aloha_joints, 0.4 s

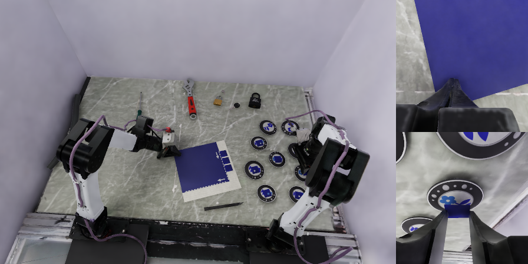R joints -24 106 68 -50 1 -43, 273 -454 38, 4 -3 -100, 32 -95 4, 28. L joints -18 114 50 10 60 50, 319 61 20, 2 -92 -40, -100 -2 0, 0. Camera -133 -42 920, 53 3 -85, 6 -100 1
[-0.309, 1.984, 0.869, 0.167, 1.045, 0.876, 0.00, -0.420, 1.850, 1.191, -0.867, 0.009, -0.747, 0.32]

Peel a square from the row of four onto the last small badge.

[-0.303, 2.001, 0.857, 0.114, 0.976, 0.878, 0.00, -0.414, 1.885, 1.189, -0.862, 0.012, -0.747, 0.00]
